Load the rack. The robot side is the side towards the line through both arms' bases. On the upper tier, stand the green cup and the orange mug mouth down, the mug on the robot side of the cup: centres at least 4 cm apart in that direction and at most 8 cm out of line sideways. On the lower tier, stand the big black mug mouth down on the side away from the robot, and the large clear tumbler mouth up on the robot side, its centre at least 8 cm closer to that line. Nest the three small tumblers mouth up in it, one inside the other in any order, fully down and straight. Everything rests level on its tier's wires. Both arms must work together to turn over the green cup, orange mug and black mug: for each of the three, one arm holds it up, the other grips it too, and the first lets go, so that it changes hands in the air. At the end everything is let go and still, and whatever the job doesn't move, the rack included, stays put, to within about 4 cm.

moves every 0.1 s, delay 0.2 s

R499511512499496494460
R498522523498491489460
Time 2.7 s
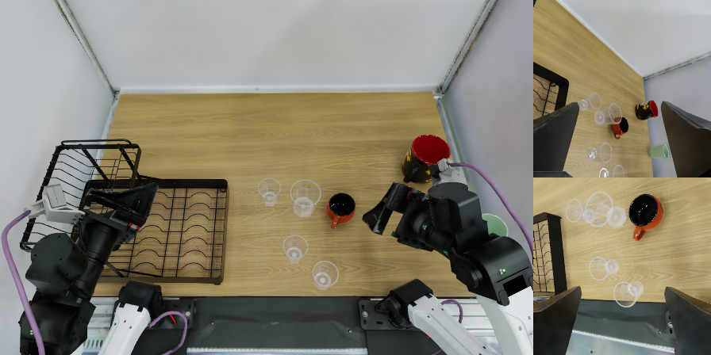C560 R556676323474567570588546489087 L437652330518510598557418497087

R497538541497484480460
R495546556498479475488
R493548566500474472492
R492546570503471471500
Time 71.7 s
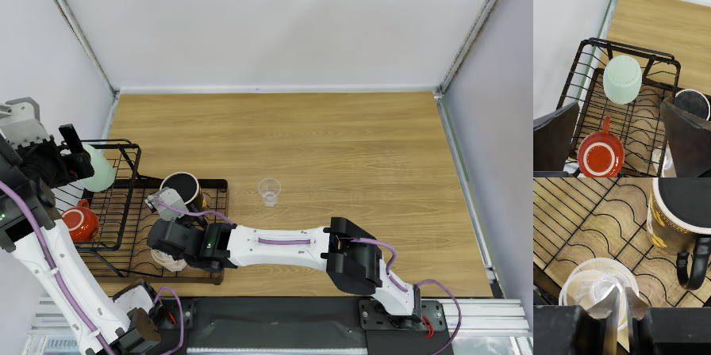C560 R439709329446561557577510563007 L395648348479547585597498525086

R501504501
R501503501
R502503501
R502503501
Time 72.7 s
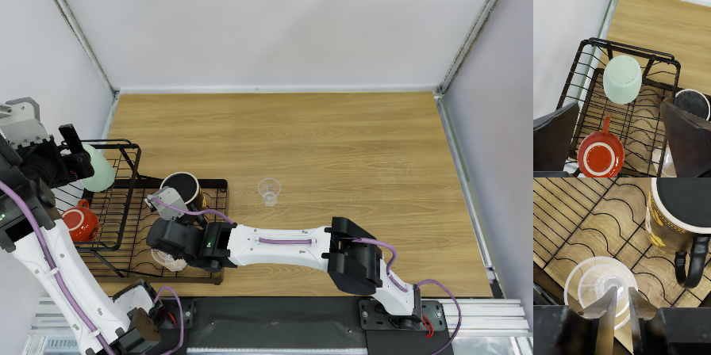C560 R441705328447562557577509563013 L395648348479547585597498525086

R571489525496481488540
R577512534496478484536
R577525529496474484532
R572525516495469488518
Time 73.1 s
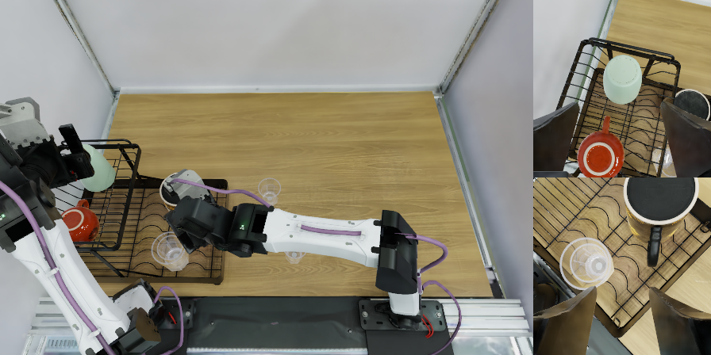C560 R460694334444566550571507570069 L395648348479547585597498525086

R568519503496465494500
R566513497498463500500
R564512489500462506500
R562513485502462510500
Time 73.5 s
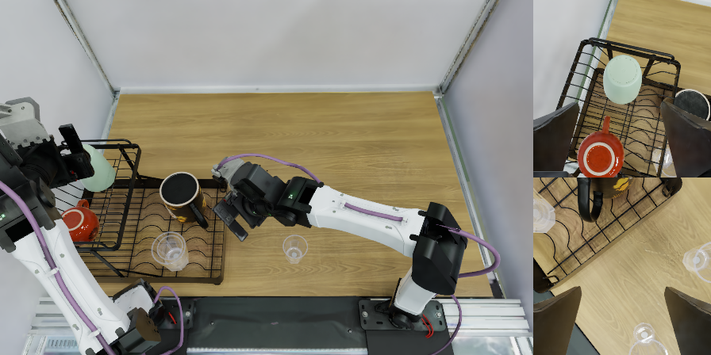C560 R487703340444576533556505583087 L395648348479547585597498525086

R557517475505461514500
R554518468507461518500
R542517464510463521500
R532513464511466523500
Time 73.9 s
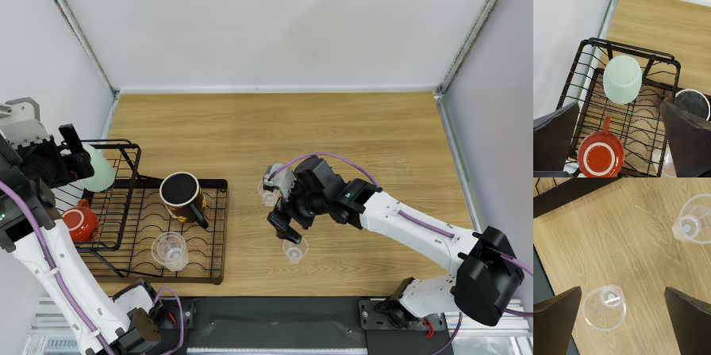C560 R511710337432571517532507594087 L395648348479547585597498525086

R512503473509473519500
R499497482506480513500
R490492490503485509500
R491495493501490506500
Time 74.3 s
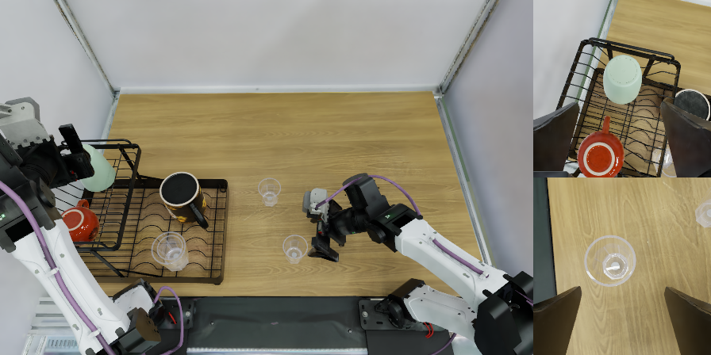C560 R521714330419558508510501599087 L395648348479547585597498525086

R493497493499492504500
R495499494498494503500
R496500494498495502500
R497500496498497501500
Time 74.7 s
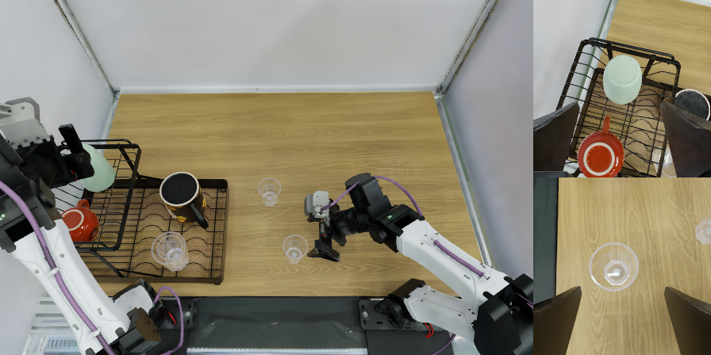C560 R520713329417555504505500600087 L395648348479547585597498525086

R498499498
hold
hold
hold
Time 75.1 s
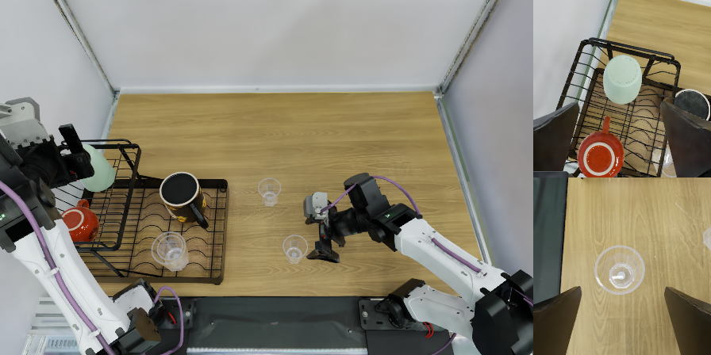C560 R519713328416554501502502600087 L395648348479547585597498525086

hold
R500506499500505500500
R499514498500509500500
R499523496500513500500
R501531496500517499500
R499529502500519499500
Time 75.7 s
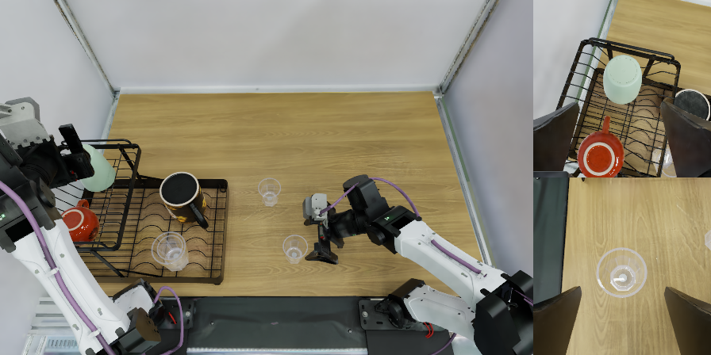C560 R519715326416554502504502600087 L395648348479547585597498525086

R495523508502519499500
R487513514502517500500
R482507517503514501500
R478504518502511501500
